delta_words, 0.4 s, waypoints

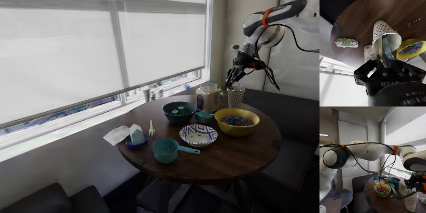R 353 265 865, -53 84 -15, 16 -8 -98, 18. Camera 406, -3 39 92, 100 7 0

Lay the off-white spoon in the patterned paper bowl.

R down 1 away 1 tipaway 0 close 18
